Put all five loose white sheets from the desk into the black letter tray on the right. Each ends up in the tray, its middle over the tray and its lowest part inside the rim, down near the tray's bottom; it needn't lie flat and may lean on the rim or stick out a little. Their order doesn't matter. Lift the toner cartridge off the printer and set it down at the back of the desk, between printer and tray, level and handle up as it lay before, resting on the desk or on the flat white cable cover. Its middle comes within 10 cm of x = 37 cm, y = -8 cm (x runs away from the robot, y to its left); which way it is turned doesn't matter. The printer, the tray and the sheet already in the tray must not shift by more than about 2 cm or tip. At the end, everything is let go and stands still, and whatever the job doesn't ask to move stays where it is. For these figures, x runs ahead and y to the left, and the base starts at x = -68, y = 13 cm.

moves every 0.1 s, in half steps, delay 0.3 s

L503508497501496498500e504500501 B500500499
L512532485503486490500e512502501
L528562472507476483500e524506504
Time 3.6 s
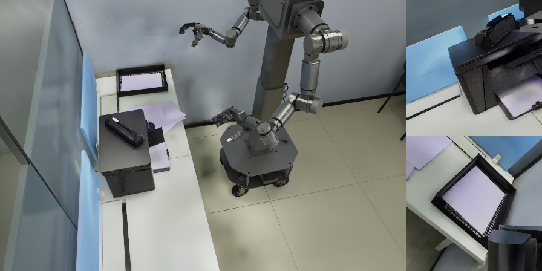C549 R474810734438570465543493410124e575773755 L522814532430549449445507583129e612769539 E500548

L547592463510464478500e536508506
L572618455510454470500e549510509
L601638449512446462500e557510511
L632650442512438456500e563508513
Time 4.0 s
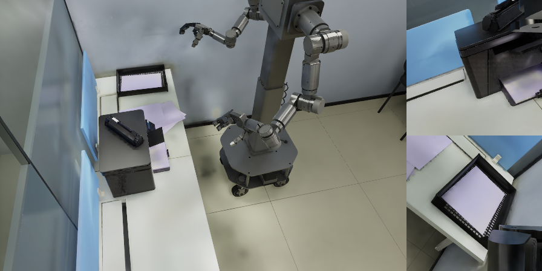C549 R474810734438570465543493410124e575773755 L526823529441557443435509576129e616770540 E500548

L667656444511432451500e571506515
L701656447508428448500e576502517
L732646453504428445500e576498516
L755626461501428444500e574494516
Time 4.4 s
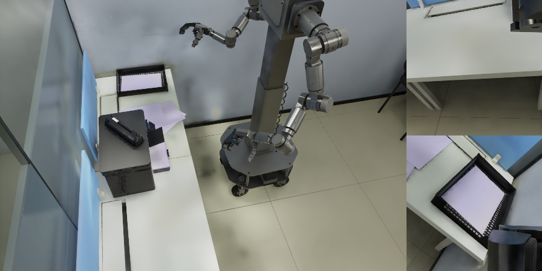C549 R474810734438570465543493410124e575773755 L554857518494575434413528540129e630772544 E500548

L769602471496430445500e572490517
L771574480494434447500e569488514
L760548489491442450500e561486512
L733524495489452458500e551484510
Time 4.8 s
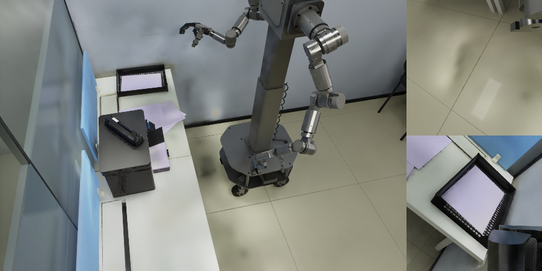C549 R474810734438570465543493410124e575773755 L598881511549568446419558500129e643771547 E500548

L695508499489460464500e542486507
L645498500491470473500e528490503
L585496498494484484500e516494502
L534498499498494493500e504498499
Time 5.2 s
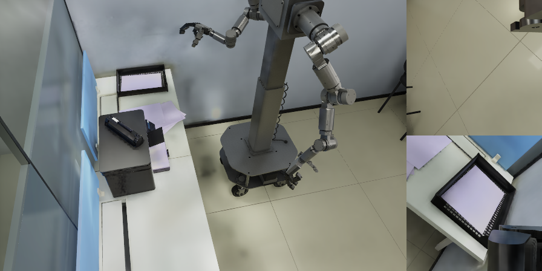C549 R474810734438570465543493410124e575773755 L655891510588540475453581465129e656768550 E500548

L509498496
L504498495
L503500497
L503500497
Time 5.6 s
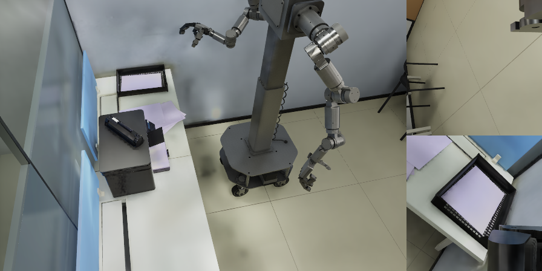C549 R474810734438570465543493410124e575773755 L665890510592533480461583461129e659767550 E500548

L503500497
hold
hold
hold
hold
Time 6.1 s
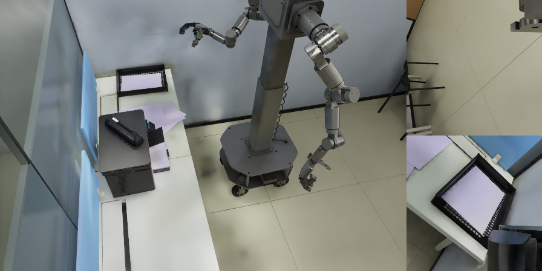C549 R474810734438570465543493410124e574773755 L665890510592533481462583460129e658768550 E500548

R499506498 L500510500500500500495
R495512495501498498500 L500522500500500500495
R496512493 L496522499
R496512493502498499500 L496524499
R496514493502496499500 L498526499
R495510495 L494522500
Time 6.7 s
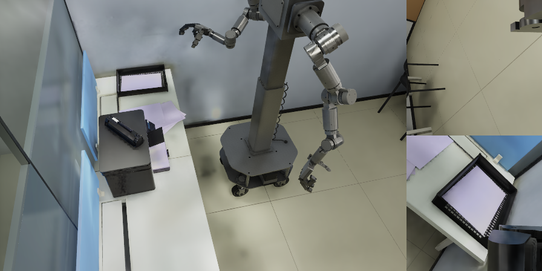C549 R473811733438570464544493410124e574773755 L666893510592533480462584460122e653769548 E500548

R495512495 L492522500
R494514492501498498500 L489528503
R495514495 L498526499
R495514495502496501500 L500526500
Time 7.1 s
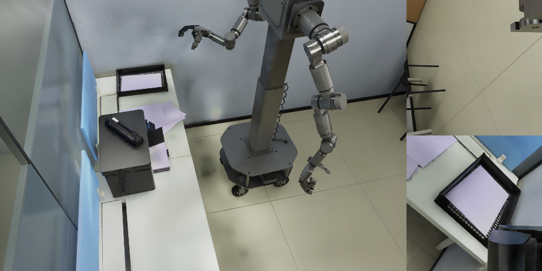C549 R472814732440571464545494411124e573774754 L665898509592533480462583460122e640772540 E500548

R496516493 L500528500
R497516495501498498500 L502526501
R495516495 L502526501
R494516492502498499500 L500528500
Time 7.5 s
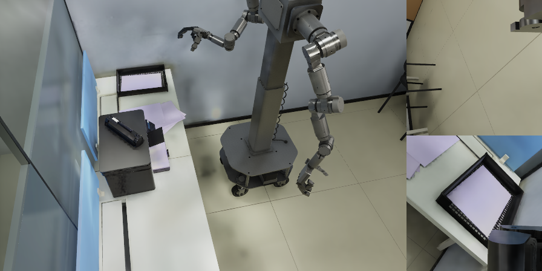C549 R471816731441572464547494412124e572778755 L664903509592533480461583460122e638776539 E500548

R496514493 L498524499
R496514493500496500500 L499526502
R496516493 L499528502
R497516495501498498500 L500526500
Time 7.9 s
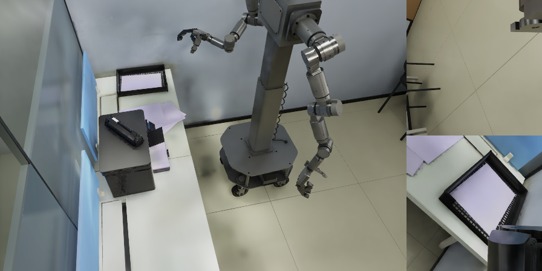C549 R471820729442573464548494412124e572784756 L665909509592533480462583460122e638782539 E500548

R495514495502498499500 L500526500
R494516492502496499500 L500528500
R495516495 L500526500
R495514495 L500526500
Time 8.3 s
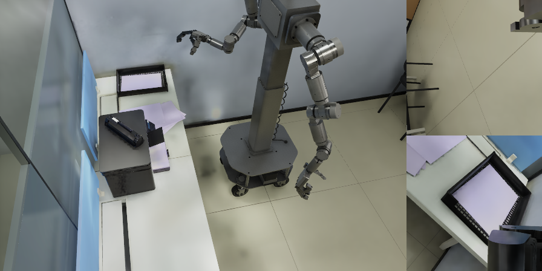C549 R470822728443574463549495413124e572789757 L665914509592533480462583460122e638787539 E500548

R496516493501498498500 L500528500
R495514495 L502524501
R495514495501496498496 L500526500
R496516493 L500528500
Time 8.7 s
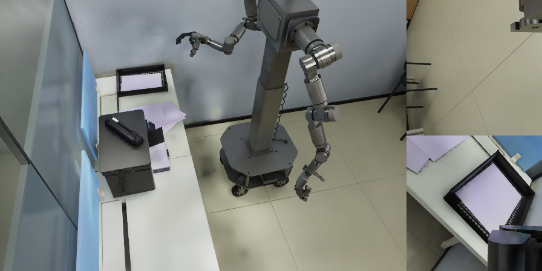C549 R469825727445575463551495414124e572794757 L665919509592533480462583460122e638792539 E500548

R496516493 L500526500
R495516495502498499500 L500526500
R496516493 L500528500
R496514493500498500500 L500526500
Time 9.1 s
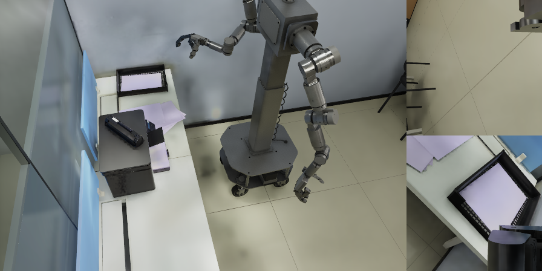C549 R468828726446575462552495415119e571799758 L665924509592533480462583460122e638798539 E500548

R496514493500496500500 L500526500
R495516495 L500528500
R495516495502498499500 L500524500
R496516493 L500526500
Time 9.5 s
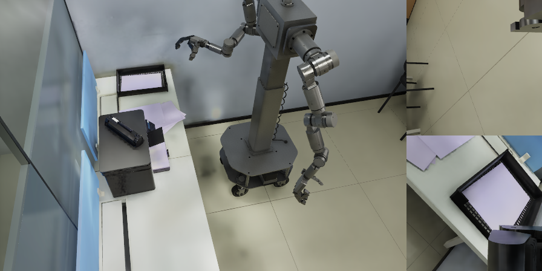C549 R467830724448576462554495416119e571804758 L665929509592533480462583460122e638803539 E500548

R496516493501498498500 L500528500
R495514495 L500526500
R495514495501496498500 L500526500
R496516493 L500528500
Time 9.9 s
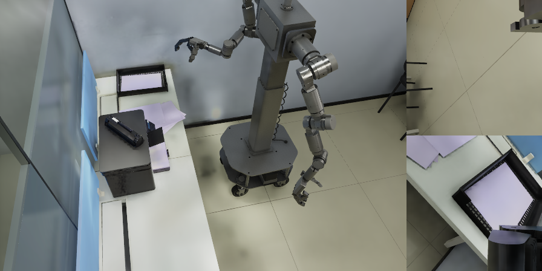C549 R466834723449577462555496417119e570809759 L665934509592533480462583460122e639808539 E500548

R496516493 L500524500
R495514495502498499500 L500526500
R495516495 L500528500
R496514493500496500500 L500526500
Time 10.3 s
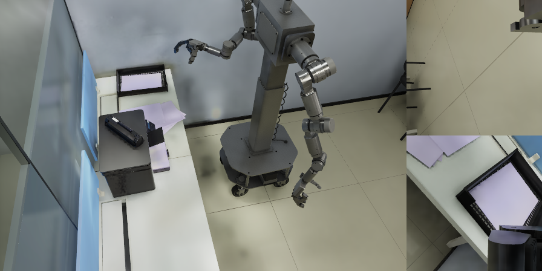C549 R465836722450578462556495418119e569813760 L665939509592533480462583460122e639812539 E500548

R496514493 L500526500
R495516495501498498500 L500528500
R495516495 L502524501
R496514493501498498500 L500526500
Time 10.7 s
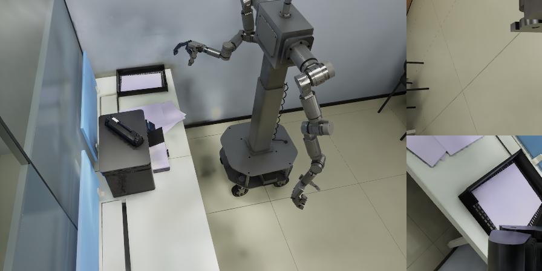C549 R464839720452579461558496419119e568819760 L665945509592533480462583460123e639818539 E500548

R496516493502496499500 L500528500
R496516493 L500526500
R495514495500498500496 L500526500
R496516493501498498500 L500528500
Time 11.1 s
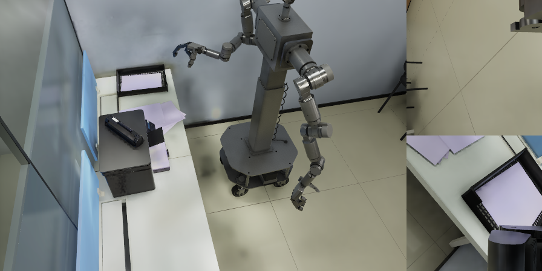C549 R463842719454580461559496420119e567824760 L665950509592533480462583460123e639823539 E500548

R496514493 L500526500
R496514493501496498500 L500526500
R494516492 L500528500
R495516495 L500524500
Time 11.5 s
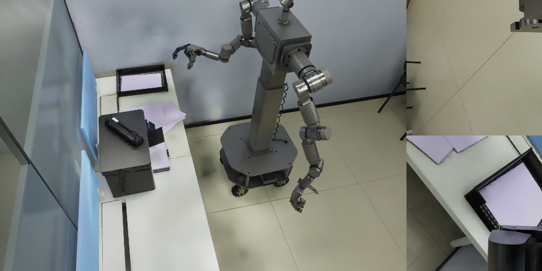C549 R463845718455580461560496420114e566829760 L665955509592533480462583460123e639828539 E500548

R495514495502498501500 L500526500
R496516493502496499500 L500528500
R496514493 L500526500
R496514493 L500526500
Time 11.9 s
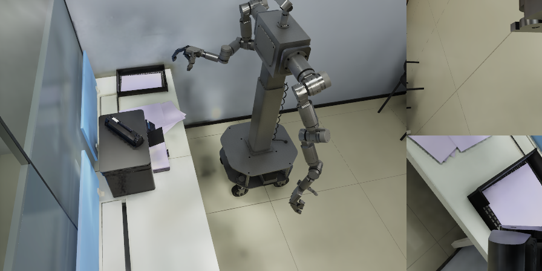C549 R462847716456581461562496421114e565833760 L665959509592533480462583460123e639833539 E500548

R496516493501498498500 L500528500
R495516495 L498524499
R495514495502498499500 L500526500
R496514493502496499500 L500528500
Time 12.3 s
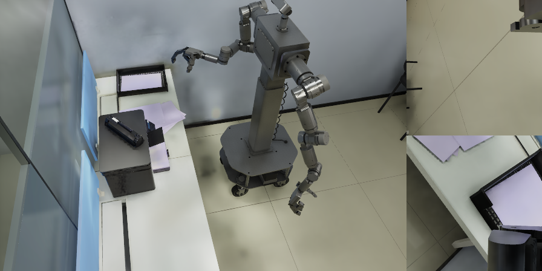C549 R461850715458582461563496423114e563839760 L665965509592533480462583460123e639838539 E500548

R496516493 L500526500
R495514495 L500522500
R495512495500498500500 L500522500
R497512495 L500522500
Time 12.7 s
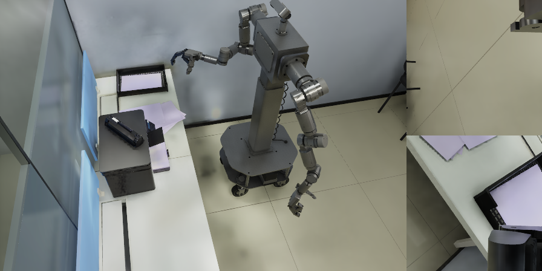C549 R460853714459583461565496424114e562843760 L665969509592533480462583460123e639843539 E500548

R497510495502498499500 L499518502
R497510495 L500516500
R497508497 L500516500
R497508497 L500514500
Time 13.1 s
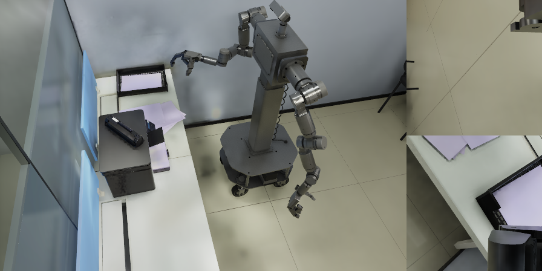C549 R459855713460583461566496425114e560847759 L665974509592533480462583460123e639847539 E500548

R497508495500498500500 L500512500
R499506498 L500512500
R499506498 L500512500
R499504498 L500508500
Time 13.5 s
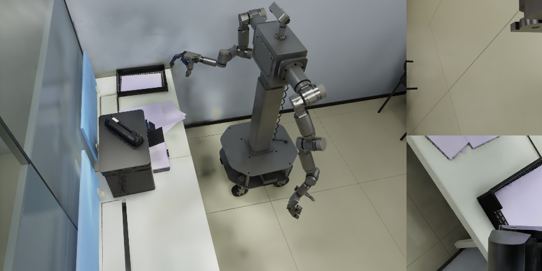C549 R458857712461583461566497425114e559849759 L665977509592533480462583460123e639850540 E500548

R499504498501498498500 L500508500
R499504498 L500508500
R498506499 L498508499
R500504500 L498506499
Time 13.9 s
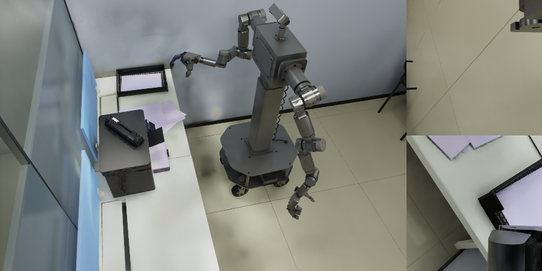C549 R458857711462584461567496426114e559851759 L665978509592533480462583460123e638852539 E500548

R501504498 L500506500
R499504498 L500506500
R498504499 L500506500
R498502499 L500506500
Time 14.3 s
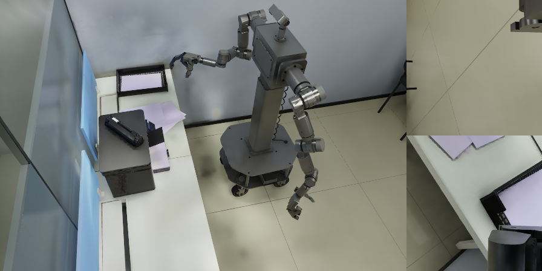C549 R458858711462584461567496426114e558852759 L665979509592533480462583460123e637853538 E500548

R499504498 L500506500
L500506500
L500506500
R500504500500498500500 L500506500
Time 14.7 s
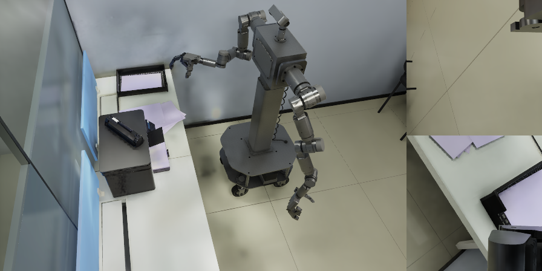C549 R458858711462584461567496426114e558852759 L665980509592533480462583460123e637853537 E500548

R499504498 L500506500
R499504498 L500506500
L499504502
hold
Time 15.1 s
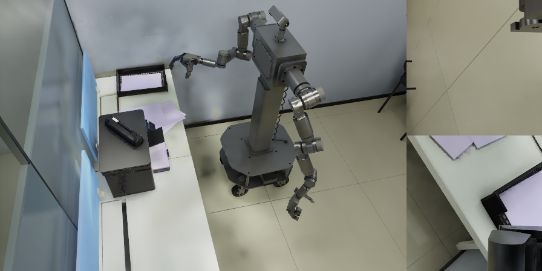C549 R458859711462584461568496426114e558853759 L665981509592533480462583460123e636854536 E500548

hold
hold
hold
hold
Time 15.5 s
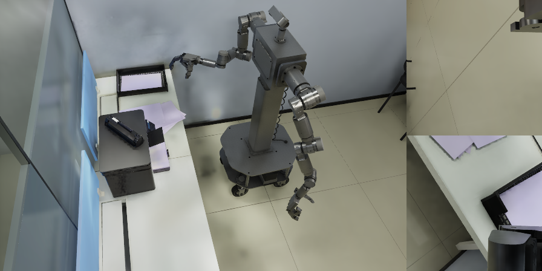C549 R457859710462584461568496426114e558853759 L665982509592533480462583460123e636854536 E500548

B504502500
B508505500
B513507499
B516510499
B517511499
B517511499
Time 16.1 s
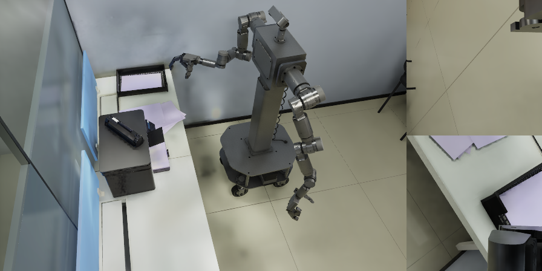C549 R457859710462584461568496427114e557853758 L664982508592533480462583460123e635854535 E500548

B517511499
B517511499
B517511499
B517511499
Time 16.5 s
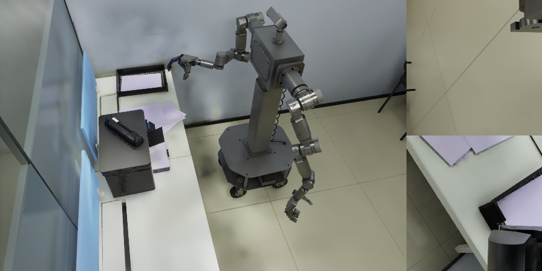C549 R454859707462584461568496427114e554853755 L661982505592533480462583460123e632854532 E500548

B517511499
B517511499
B517511498
B517511498
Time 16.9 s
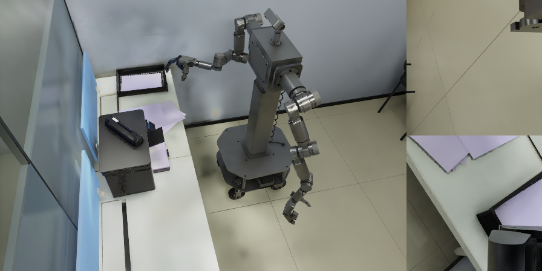C549 R450859703462584461568496426114e550853751 L657982501592533480462583460123e628854528 E500548

B517511498
B517511499
B517511499
B517511499
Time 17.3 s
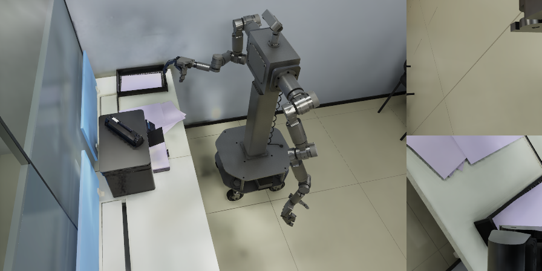C549 R447859700462584461567496426114e547853748 L654982497592533480462583460123e624854524 E500548

B517511499
B517511499
B517511499
B517511498
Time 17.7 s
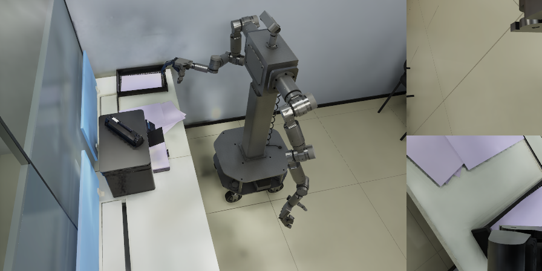C549 R443859696462584461567496426114e544853745 L650982494592533480462583460123e621854521 E500548

B517511498
B517511499
B517511499
B517511499
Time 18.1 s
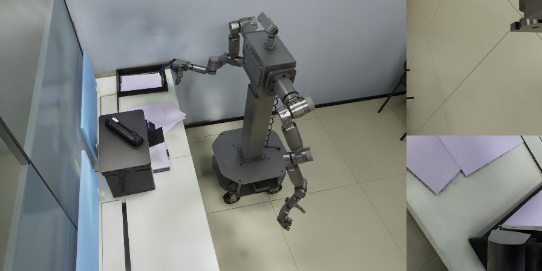C549 R440859693462584461567496426114e541853741 L646982490592533479462583460123e617854517 E500548

B517511498
B518511498
B518511499
B517511499
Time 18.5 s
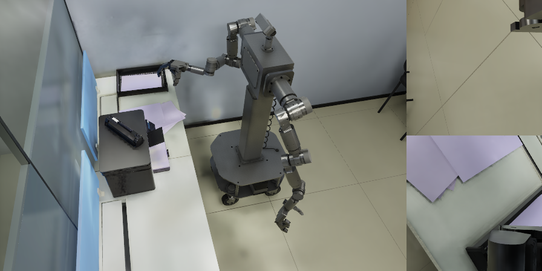C549 R437859690462584461567496426114e538853738 L643982487592533479462583460123e614854514 E500548

B517511499
B517510499
B517510498
B517510498
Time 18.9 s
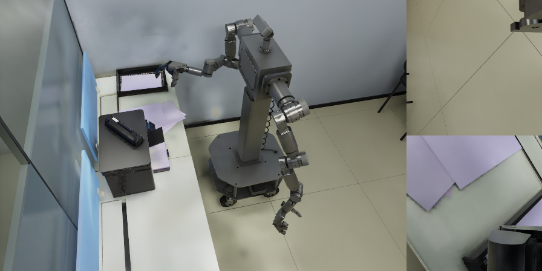C549 R434859687462584461567496426114e534853734 L639982483592533479461583460123e610854510 E500548

B517511498
B517511499
B517511499
B517511499
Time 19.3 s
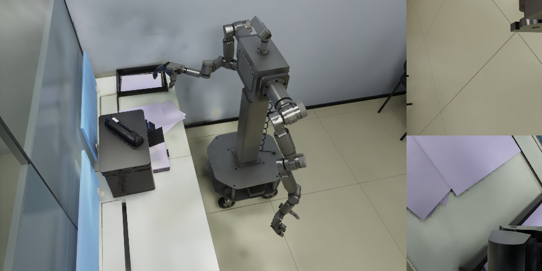C549 R430859684461584461567496426114e531853731 L635982479592533479461583460123e606854507 E500548

B517511499
B517511499
B517511498
B517511498
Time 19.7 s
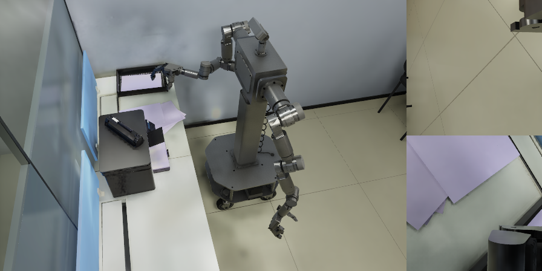C549 R427859681461584461567496425114e528853728 L631982476592533479461583460123e602854503 E500548

B517511499
B517511499
B517511499
B517511499
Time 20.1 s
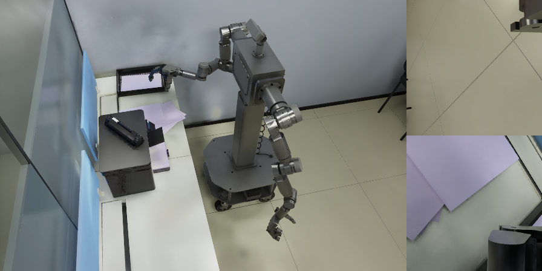C549 R424859678461584461566496425114e525853724 L627982472592533478461583460123e599854500 E500548

B517511499
B517511498
B517511498
B517511498
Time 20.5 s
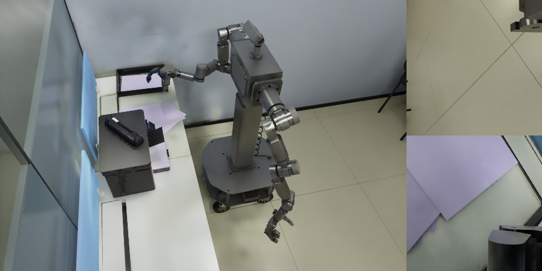C549 R420859674461584461566496425114e522853721 L624982469592533478461583460123e595854496 E500548

B517511499
B517511499
B517511499
B517511499
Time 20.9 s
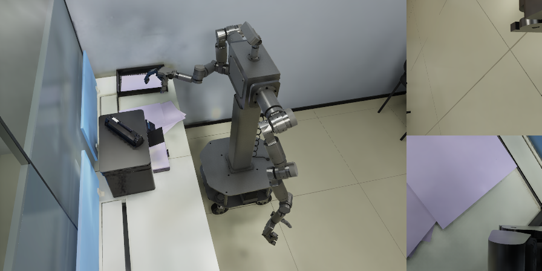C549 R418859672461584462566496425114e519853718 L620982465592533478461583461123e592854493 E500548

B517511498
B517511498
B517511498
B517511499
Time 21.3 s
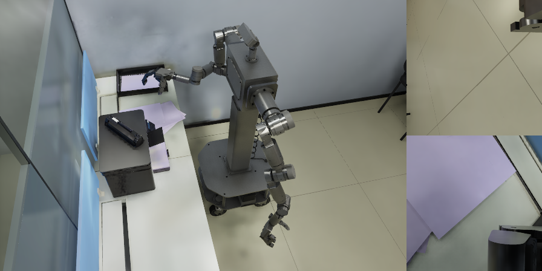C549 R414859668461584462566496425114e515853714 L616982461592533478461583461123e588854489 E500548

B517511499
B517511499
B517511499
B517511499
